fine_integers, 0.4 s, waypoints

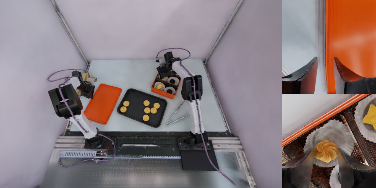R 538 -149 38, 36 27 -90, 58 -81 -1, 39. L 339 441 38, 25 -8 -97, -28 -96 0, 27. Camera -119 13 857, 51 3 -86, 1 -100 -3
53784,-14858,3780,-27798,-8933,-6477,3926,33852,44146,3772,30443,-4402,4030,2737

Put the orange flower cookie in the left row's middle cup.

54074,-14897,3413,-27758,-8828,-6936,2860,33761,44141,1825,30416,-4353,3886,2602
